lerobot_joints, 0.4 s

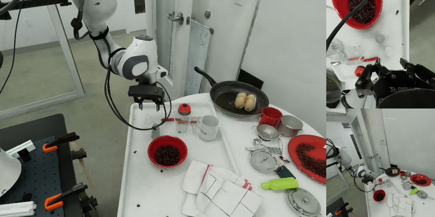R joints 22 48 -2 -114 1 162 -35, 544 200 108, 2 0 -100, -82 58 -1, 68. Camera 280 -451 710, 35 68 -65, 89 -46 0
{"j1.pos": 22.0, "j2.pos": 47.6, "j3.pos": -1.7, "j4.pos": -113.9, "j5.pos": 1.2, "j6.pos": 162.1, "j7.pos": -34.7, "grip.pos": 82}

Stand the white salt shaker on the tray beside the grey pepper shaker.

{"j1.pos": 22.0, "j2.pos": 39.8, "j3.pos": -1.7, "j4.pos": -118.9, "j5.pos": 0.8, "j6.pos": 158.2, "j7.pos": -34.6, "grip.pos": 81}
